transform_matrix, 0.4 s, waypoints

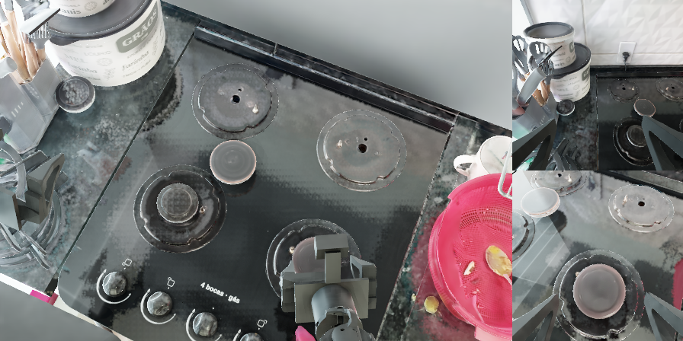R 408 -147 89, 65 34 -68, 47 -88 0, 89. L 340 250 301, 93 0 -37, 0 -100 0, 89. Camera 166 -144 1013, 35 15 -93, 40 -91 0
right matrix: 0.598 0.469 0.649 0.408 0.321 -0.883 0.343 -0.147 0.734 0.003 -0.679 0.089; gripper: 0.089
left matrix: 0.372 -0.005 0.928 0.340 -0.002 -1.000 -0.004 0.250 0.928 0.000 -0.372 0.301; gripper: 0.089

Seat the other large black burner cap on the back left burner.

right matrix: 0.430 0.785 0.446 0.481 0.545 -0.620 0.565 -0.038 0.720 0.000 -0.694 0.086; gripper: 0.090
left matrix: 0.372 -0.005 0.928 0.340 -0.002 -1.000 -0.005 0.250 0.928 0.000 -0.372 0.302
